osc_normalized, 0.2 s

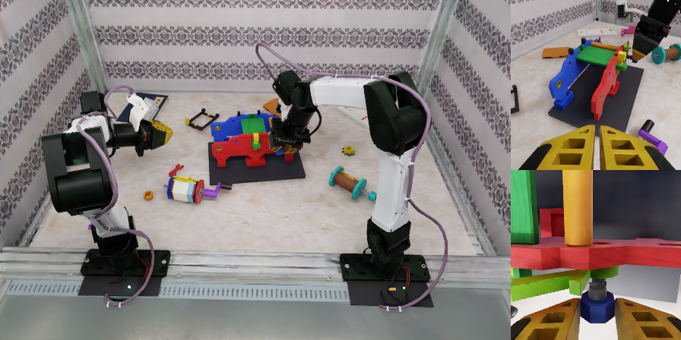R 316 -65 98, 22 28 -93, 14 -96 -26, 22. L 267 225 188, 49 -82 -29, -86 -51 0, 0. Camera -534 -14 820, 73 2 -69, 2 -100 0

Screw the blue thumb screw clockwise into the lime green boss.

[0.004, -0.001, 0.003, 0.000, 0.000, 0.000, 1.00, 0.000, 0.000, 0.000, 0.000, 0.000, 0.000, 1.00]
